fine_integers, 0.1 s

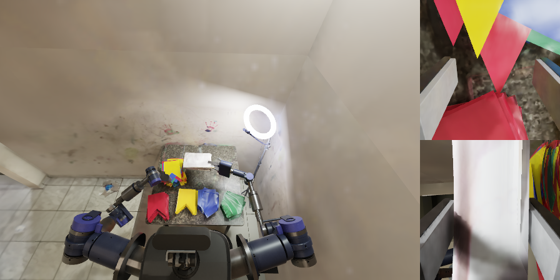R 580 -79 230, 34 94 -4, -6 -2 -100, 41. L 474 266 138, 22 -4 -97, -18 -98 0, 50. Camera -96 -66 1356, 63 -1 -78, 1 -100 2
57988,-7856,22990,-15813,3237,-2285,4146,47431,26561,13779,30843,-2840,3470,5004

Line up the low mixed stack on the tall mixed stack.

58145,-8033,23616,-15723,3214,-2365,0,47438,26552,13623,30839,-2920,3495,4860
